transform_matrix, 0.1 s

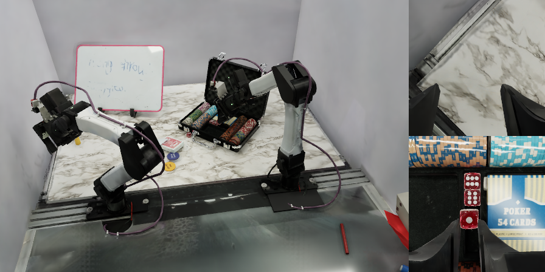R 367 -126 60, 48 54 -69, 74 -67 -1, 17. L 167 478 169, 52 54 -66, 72 -70 -1, 61. Camera -797 143 928, 77 -13 -63, -17 -99 0
right matrix: 0.464 0.745 0.480 0.367 0.510 -0.667 0.543 -0.126 0.724 -0.008 -0.689 0.060; gripper: 0.017
left matrix: 0.466 0.715 0.521 0.167 0.469 -0.699 0.540 0.478 0.750 -0.007 -0.661 0.169; gripper: 0.061

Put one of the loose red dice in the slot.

right matrix: 0.465 0.742 0.483 0.369 0.509 -0.671 0.540 -0.129 0.724 -0.005 -0.690 0.062; gripper: 0.011
left matrix: 0.467 0.714 0.522 0.167 0.469 -0.700 0.538 0.478 0.750 -0.007 -0.662 0.169; gripper: 0.062
